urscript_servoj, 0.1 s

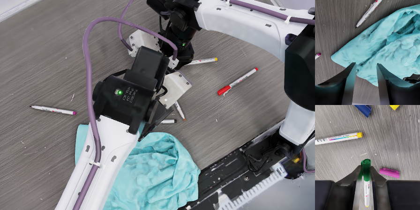R joints 15 113 84 -58 -22 -54, 333 -172 63, -6 38 -93, 94 -30 -18, 13. L joints -53 116 108 -75 2 27, 241 1 146, 5 -13 -99, -98 -18 -2, 34. Camera 146 0 759, 16 -10 -98, -53 -85 0
servoj([0.2649, 1.9638, 1.4580, -1.0119, -0.3809, -0.9417]) # right
rq_move(218) # right
servoj([-0.9301, 2.0215, 1.8848, -1.3007, 0.0327, 0.4630]) # left
rq_move(156) # left

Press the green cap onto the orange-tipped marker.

servoj([0.2234, 1.8135, 1.2636, -0.9076, -0.2274, -1.2101]) # right
rq_move(255) # right
servoj([-0.9041, 2.0596, 1.8884, -1.2587, -0.0270, 0.1818]) # left
rq_move(155) # left
